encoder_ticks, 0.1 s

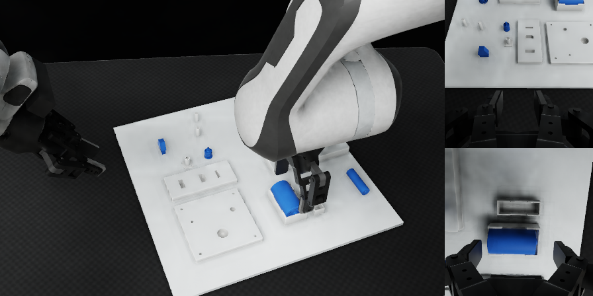R joints 10 9 5 -152 -1 161 41, 408 -143 62, -1 1 -100, -95 -32 0, 76. L joints 31 7 -30 -149 -73 143 93, 444 168 108, 20 -61 -76, -95 -31 1, 34. Camera -119 -2 700, 70 -4 -72, -5 -100 0
2158,2152,2102,322,2037,3875,2519,76,2398,2130,1710,357,1217,3680,3112,34

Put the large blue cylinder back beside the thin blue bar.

2174,2183,2091,334,2009,3895,2557,76,2398,2130,1710,357,1217,3680,3112,34
